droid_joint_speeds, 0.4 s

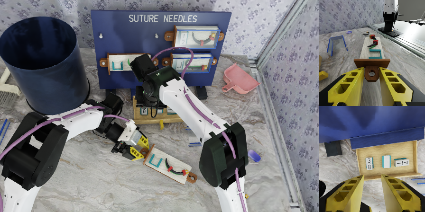R joints 31 131 121 -62 8 32, 455 -61 95, 32 2 -95, -4 -100 -4, 34. L joints -31 132 89 -44 72 87, 291 -41 56, -45 -83 -32, -88 48 1, 28. Camera -1 2 841, 51 -11 -85, -4 -99 11

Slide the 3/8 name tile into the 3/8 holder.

[0.00, 0.00, 0.00, 0.00, -0.02, -0.01, 0.63, 0.00, 0.00, 0.00, 0.00, 0.00, 0.00, 0.85]
